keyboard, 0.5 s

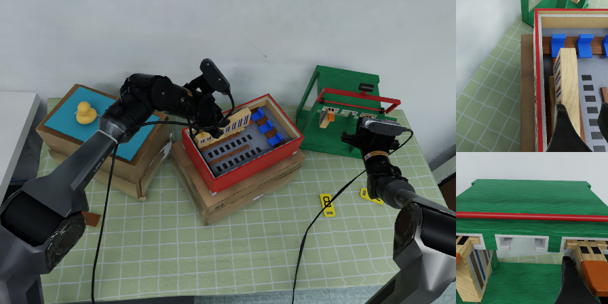R 438 666 505, 13 25 96, 99 0 -13, 18. L 33 577 434, 59 73 34, 50 -1 -86, 31. Camera 849, 8 86 51, 100 -9 0

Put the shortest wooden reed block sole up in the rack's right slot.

R> w1 z17 L> x2
